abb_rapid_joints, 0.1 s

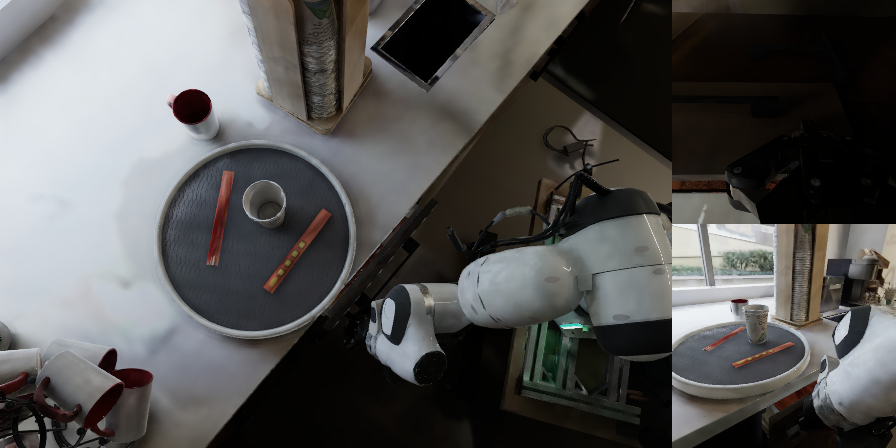R joints 24 23 -3 -133 -87 159 129, 507 183 -87, 46 -21 -86, 43 90 1, 0. Camera 524 262 1131, 6 -23 -97, -97 -26 0
MoveAbsJ [23.6,22.8,-2.5,-133.4,-87.3,159.2,129.4], vmax, fine, tool0;
g_MoveTo 0.2;

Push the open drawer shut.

MoveAbsJ [23.0,26.0,-3.5,-129.3,-89.0,158.7,129.4], vmax, fine, tool0;
g_MoveTo 0.0;
